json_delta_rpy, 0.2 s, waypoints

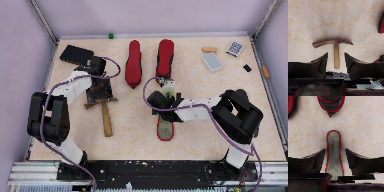R 295 -53 21, 71 -2 -71, -1 -100 2, 78. L 311 245 66, 25 6 -97, 21 -98 0, 61. Camera -165 15 956, 49 3 -87, 1 -100 -3

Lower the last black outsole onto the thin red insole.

{"right": {"position": {"x": 3.5, "y": -10.9, "z": 51.3}, "rotation": {"roll": 1.3, "pitch": -0.7, "yaw": 0.5}, "grip": 0.90}, "left": {"position": {"x": 0.0, "y": 0.1, "z": 0.0}, "grip": 0.69}}
